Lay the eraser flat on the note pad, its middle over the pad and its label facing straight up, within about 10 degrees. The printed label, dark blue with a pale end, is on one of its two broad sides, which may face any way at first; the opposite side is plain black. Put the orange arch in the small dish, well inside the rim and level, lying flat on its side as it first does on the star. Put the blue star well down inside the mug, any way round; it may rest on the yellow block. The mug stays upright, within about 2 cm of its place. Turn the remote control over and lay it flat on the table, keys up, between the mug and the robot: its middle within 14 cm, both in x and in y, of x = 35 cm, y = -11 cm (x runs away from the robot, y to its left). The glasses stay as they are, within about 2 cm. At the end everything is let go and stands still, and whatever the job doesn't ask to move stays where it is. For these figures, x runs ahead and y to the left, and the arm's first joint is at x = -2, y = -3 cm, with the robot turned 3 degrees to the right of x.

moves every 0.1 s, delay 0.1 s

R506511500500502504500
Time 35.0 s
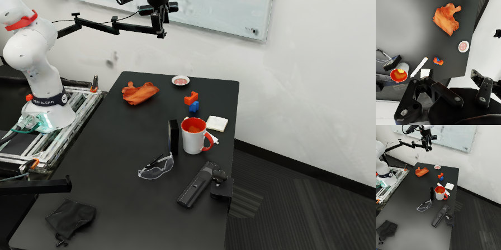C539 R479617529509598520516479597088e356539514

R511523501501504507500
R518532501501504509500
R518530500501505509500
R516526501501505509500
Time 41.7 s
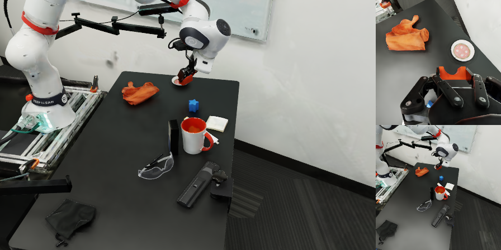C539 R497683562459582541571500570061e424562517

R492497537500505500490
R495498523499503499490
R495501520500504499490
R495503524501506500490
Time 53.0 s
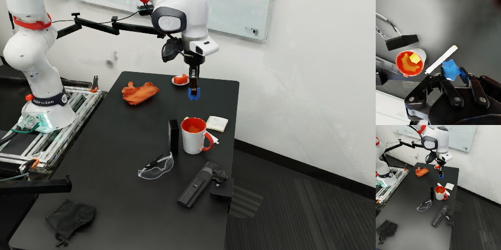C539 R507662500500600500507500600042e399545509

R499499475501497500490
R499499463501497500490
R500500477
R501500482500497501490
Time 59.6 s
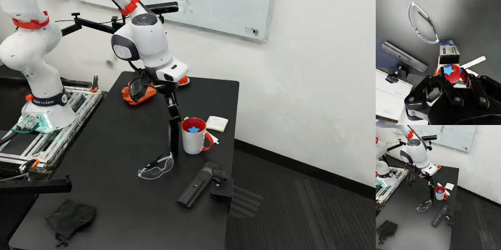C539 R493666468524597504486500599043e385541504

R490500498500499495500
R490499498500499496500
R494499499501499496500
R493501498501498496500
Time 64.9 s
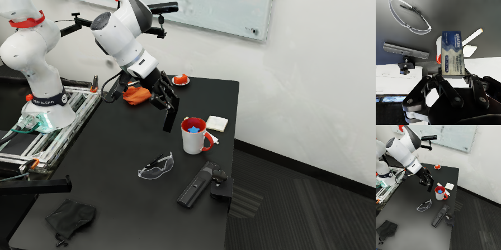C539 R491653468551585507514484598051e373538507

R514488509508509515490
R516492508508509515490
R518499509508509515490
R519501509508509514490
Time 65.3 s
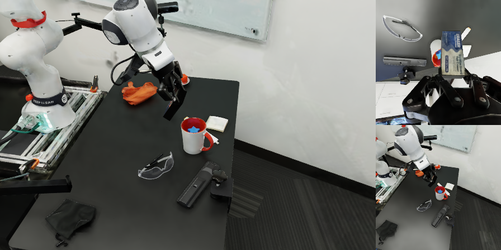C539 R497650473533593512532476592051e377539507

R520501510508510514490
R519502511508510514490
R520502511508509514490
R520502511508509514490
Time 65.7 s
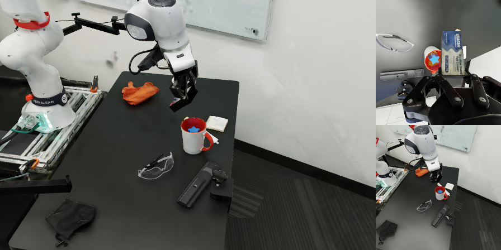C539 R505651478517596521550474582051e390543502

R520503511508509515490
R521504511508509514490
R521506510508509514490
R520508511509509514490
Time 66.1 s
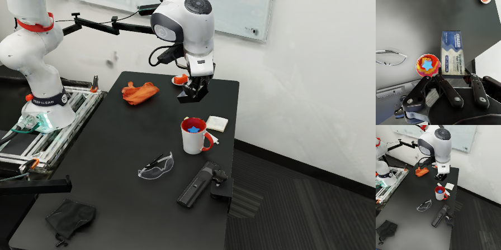C539 R513653483500595531567476571051e405550497

R521511512509509514490
R522514512508509514490
R521520512508509513490
R520523511508509513490
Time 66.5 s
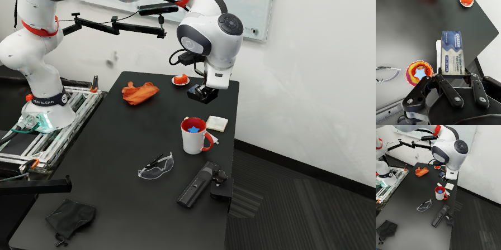C539 R522660489487589544580483558051e420562493

R513516505505506508490
R510517504504504506490
R509521506504505506490
R511532507505505508490
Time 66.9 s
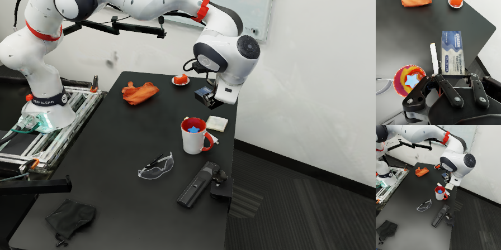C539 R526669492481583552586489549051e430574489

R509522503503503505490
R507516503503502504490
R507518504503504505490
R509535505504504506490
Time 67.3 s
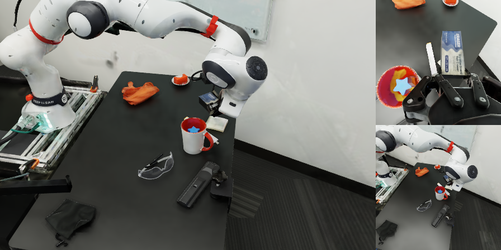C539 R529680494477579557589494544051e436586487

R507526502503502504490
R506513502502502503490
R506509502502503503490
R505520503502503504490
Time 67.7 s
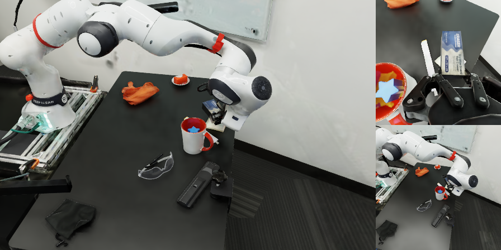C539 R532689495475576560591497541051e440599486

R504521502502502503490
R504509501502501502490
R503502500
R501505499
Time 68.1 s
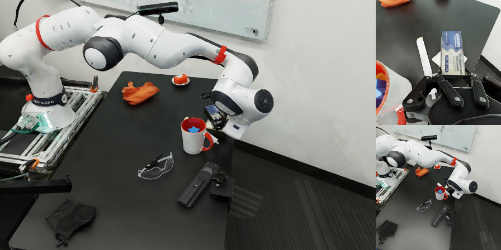C539 R533696496474574563592500539051e442607485

R501507500
R501506500
R501506499
R500507499
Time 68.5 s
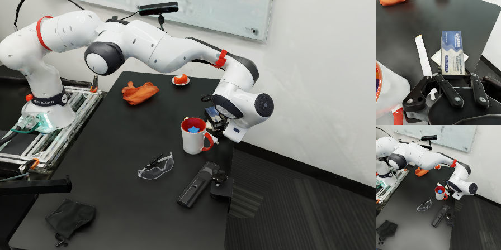C539 R533699496474573563592500539051e443611485

R500505499
R501503499
R501502499
R501502499
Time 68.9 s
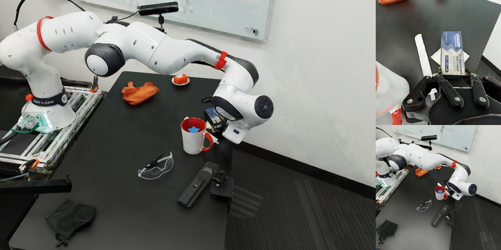C539 R533700496474573563592500539051e443612485

R501502499
R501502499
R501502499
R501502499
R501502499
R501502499500501500521
R500501499500501500521
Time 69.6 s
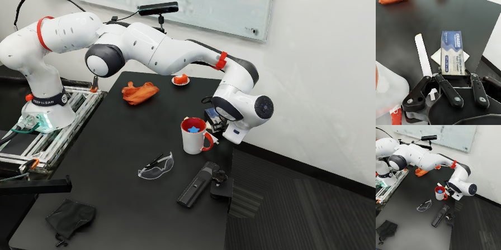C539 R533700496474573563592500539051e443612485

R500501499500500500521
R499498501500500501513
R500497501
hold
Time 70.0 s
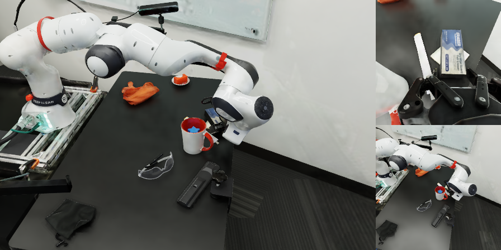C539 R534700496474573563593500538072e443612485

hold
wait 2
R500485497
R502472494
R500456489497503500500
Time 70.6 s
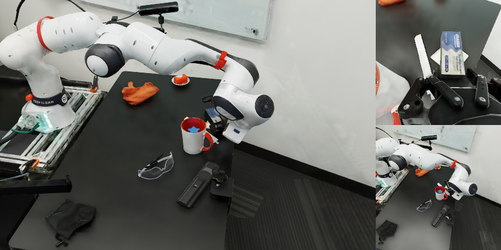C539 R534697495474573563593500538072e442609485

R498452486493507500500
R492461484489511501500
R490471482487513501500
R489489476486513501500
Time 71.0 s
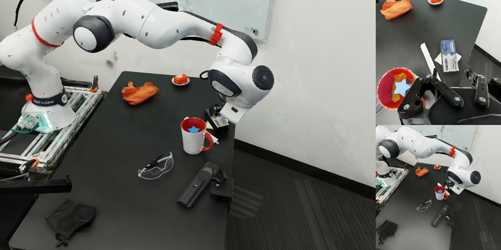C539 R532677487482581555597506523072e436588486

R490493471486513501500
R490496467487513501500
R491498466487513501500
R494501479492508500500
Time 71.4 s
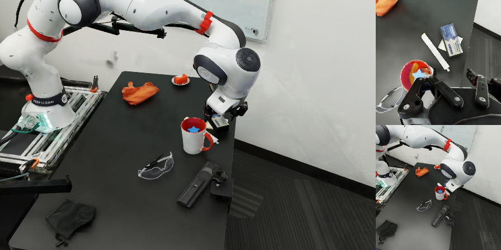C539 R528674473490591541599510502072e430575489

R494502480492507500500
R493503472489510501500
R493501475491508501500
R494502478491508500500
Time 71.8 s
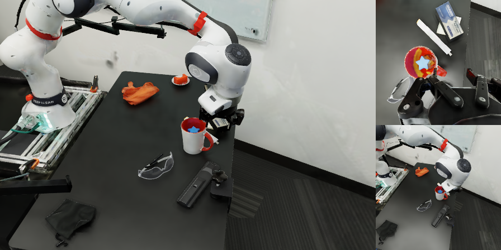C539 R526675464493595532599510490072e428571490

R494506471488512501500
R494506479492508500500
R494508483492507500500
R495512477488511501500
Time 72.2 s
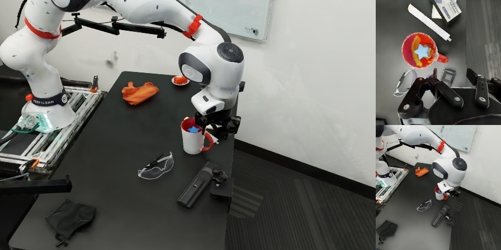C539 R524677454496598519596509474072e427568493

R494522477486512501500
R497523486489511501500
R498520489491508500500
R499516491493506500500
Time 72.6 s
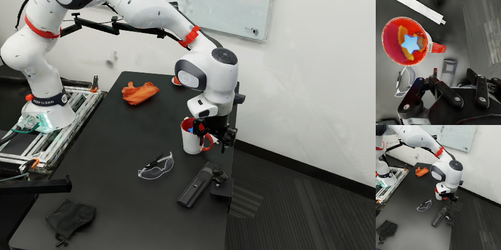C539 R521686446496600503591505458072e428569496

R499512494495505500500
R500512495495504501500
R500510495496503500500
R500508497497503500500
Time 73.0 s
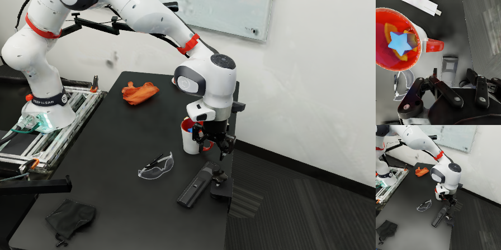C539 R521690445496600498588503453072e430570497

R500506497497503500500
R501506497497502500500
R501507497497502500500
R500507497497502500500
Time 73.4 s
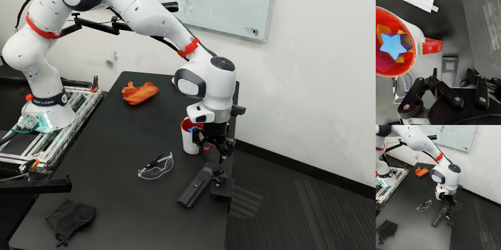C539 R521693444495600494586501449072e431572498

R500503497
hold
hold
hold
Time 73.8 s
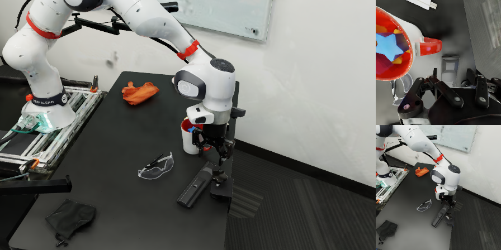C539 R520694443495600493586500448072e432573499

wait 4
R501509500
R500516500
R501520500
R502515500
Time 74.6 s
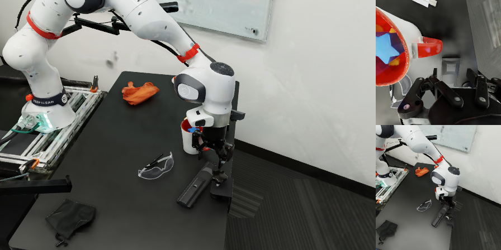C539 R520699443495600492586500448072e433574499

R502509500
R501508500
R501509501
R501509501
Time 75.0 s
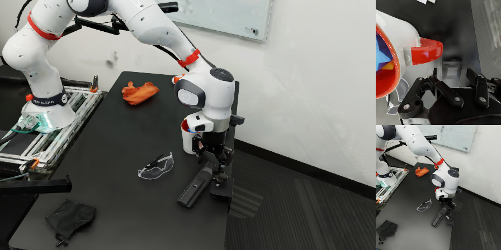C539 R520702443495600492586500448072e434576498

R501508500
R501507499
R502505500
R502502501
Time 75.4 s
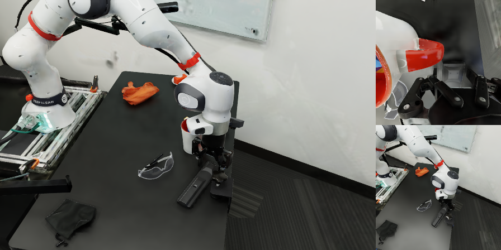C539 R520705443495600492586500448072e435578498

hold
hold
hold
hold
R500501500501500500460
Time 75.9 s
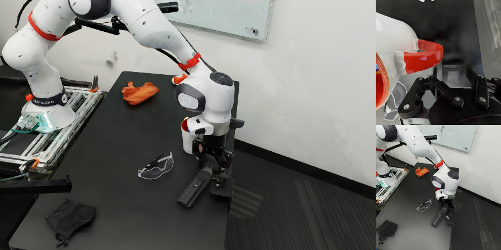C539 R521705443495600492586500448072e435578498

R500500500501500500460
R500500500500500500460
R500500500500500500460
R500501500500500500460
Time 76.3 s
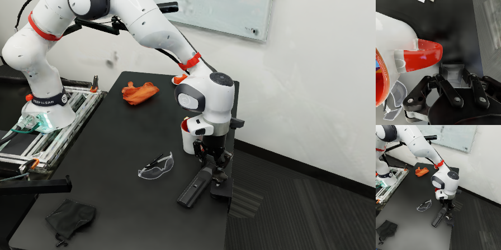C539 R521705443495600493586500448049e435578498

R500501500500500500460
R499497500500504500460
R499493500500507500490
R499471501504505498490
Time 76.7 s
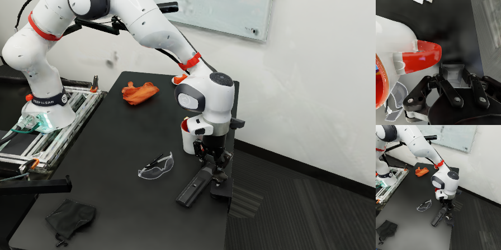C539 R521705443495600493583500444049e433576497

R500450502508502495490
R493442506513499492490
R488451510515498490490
R488463513516498489490
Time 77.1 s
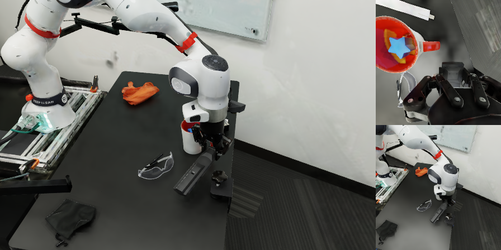C539 R519684445506599509582500443049e424566495

R489464514516498489490
R489463514516498489490
R488463514516499489490
R487465516516499490490
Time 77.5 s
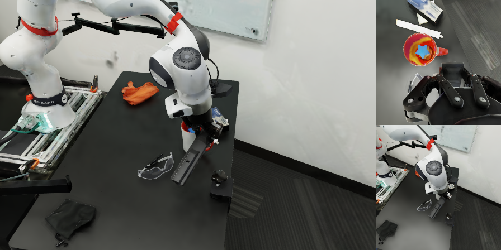C539 R515669451521592532583500445049e413556491

R486467517516498490490
R484471519516498489490
R482473520516498489490
R479477522516499489490
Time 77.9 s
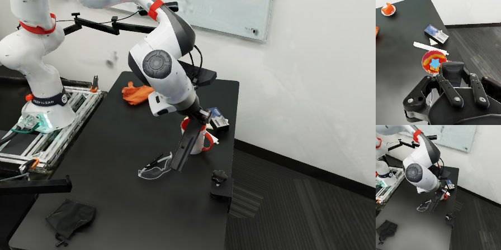C539 R509658457531580551585501447049e404551489

R479479524516499490490
R486489515509499494490
R486491515509499494490
R483490522512499492490
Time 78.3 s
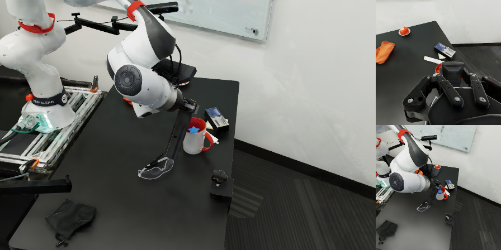C539 R502651465539564566586501448049e397547489

R481491518510499493490
R481493516509500494490
R482491524512499493490
R481495521511499493490
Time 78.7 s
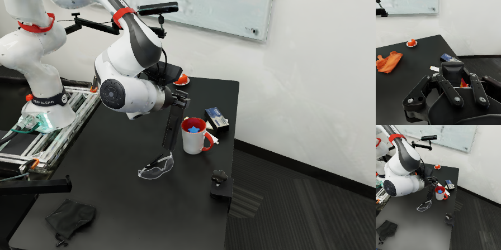C539 R493649475544547577587502450049e393546489

R479495516510500493490
R480491523512499492490
R481494521510500493490
R480497517510500493490
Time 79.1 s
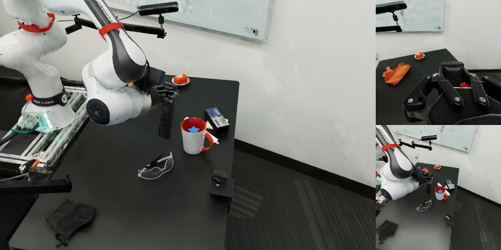C539 R485648483547530583587501450049e391545489

R479495522512499492490
R481498520511499493490
R481504517510500494490
R481504521511499493490
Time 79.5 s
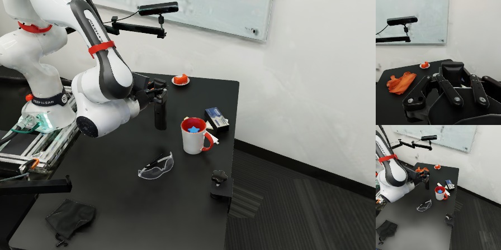C539 R477648491548513587587501452049e392547486

R481506520510499493490
R482511517510500494490
R482510518511499494490
R484510517509499495490
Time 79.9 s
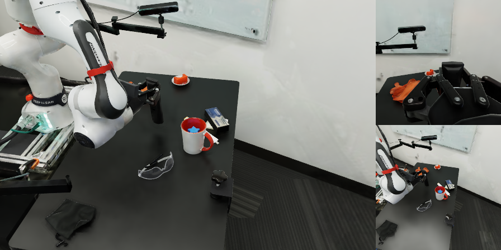C539 R468652500547495588588501453049e397551481

R484513515509500494490
R483510516510499493490
R484511515509499495490
R489510499504500498490
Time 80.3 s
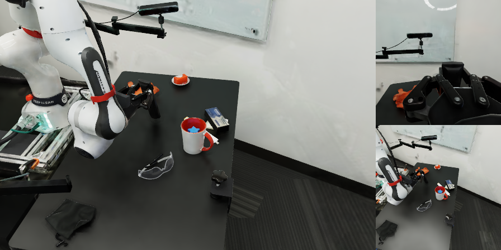C539 R461659507546479586588501453049e403558474

R493503485
R488505475
R484511473500499500490
R484514472495499502490
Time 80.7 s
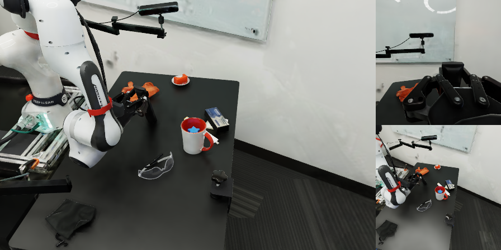C539 R458661500546479586588501453049e405561469

R485516471489499505490
R486517473486500507490
R486517475488500507490
R486520476488500506490
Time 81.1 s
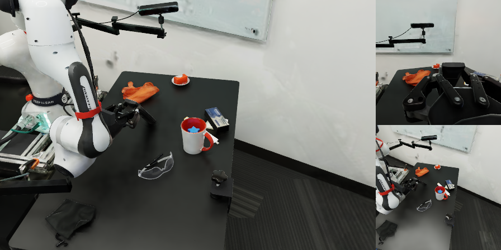C539 R451668486547497588588500453050e402561467

R486523476488499506490
R487524478488499507490
R488526480488499507490
R490528484487500506490
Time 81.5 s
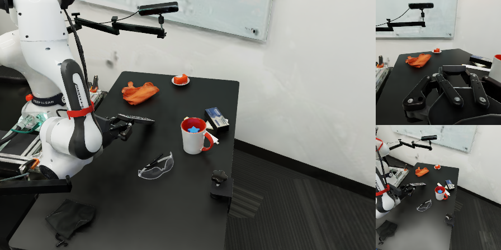C539 R446679477546517587588500453049e401560468

R492530486487499506490
R493530489488499506490
R494528492490499506490
R496521495493500504490
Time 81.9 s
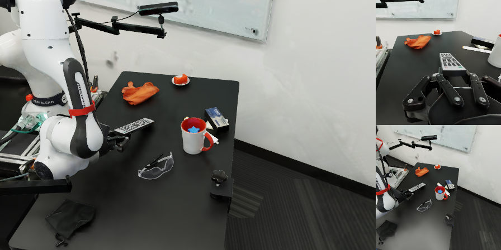C539 R443691471543535583589500454049e402560468

R498517497494500503490
R499514497494500502490
R499514498494500502490
R499511499496500502490
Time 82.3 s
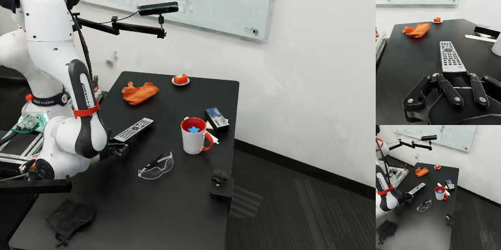C539 R442697470542543580589500454049e403561469

R499507499
R500506499498500501490
R500507499497500501490
R500508499496500501490
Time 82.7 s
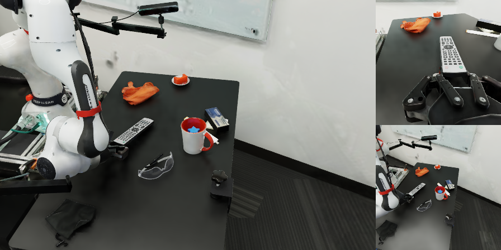C539 R442701470541547578589500454049e404561469

R500508500497500501490
R500506500498500501490
R500503500
hold
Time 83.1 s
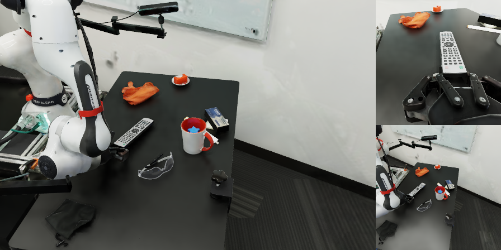C539 R442703470540549577589500454049e405561470

hold
hold
R500500500499500500524
R500500500499500500524
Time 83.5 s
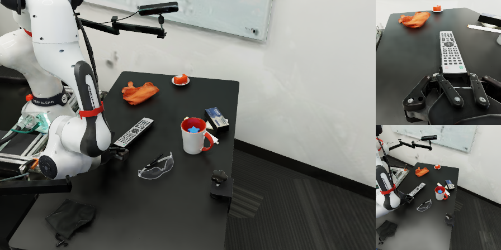C539 R442703470540550577589500454049e405561470

R500499500500500500524
R500498501500500500516
R500499500500500500506
hold
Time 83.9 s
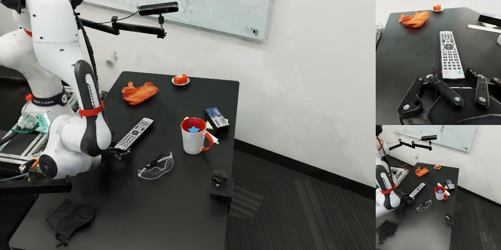C539 R442703470540550577589500454073e405561470

R499484498
R498468496
R497456494
R495459495
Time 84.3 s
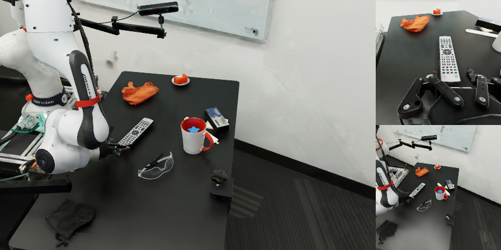C539 R442692468540550576589499454073e400556474

R496480499
R499495501
R500504502
R500502500
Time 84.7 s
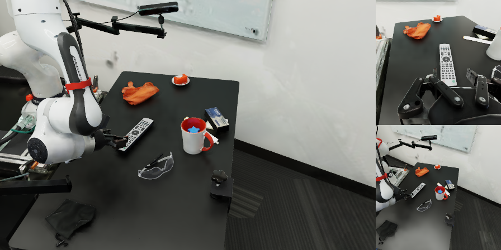C539 R441686468540550577589500454073e395551478

hold
hold
hold
hold
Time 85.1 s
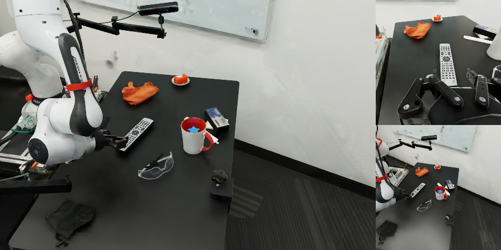C539 R441687467540550577589500454073e395551478

hold
hold
hold
hold
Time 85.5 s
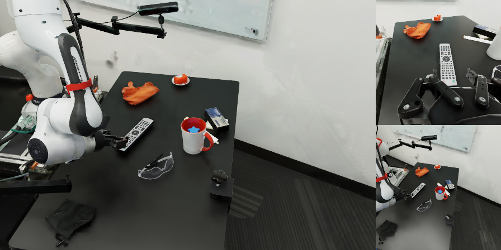C539 R441687467540550577589500454073e395551478

hold
hold
hold
hold
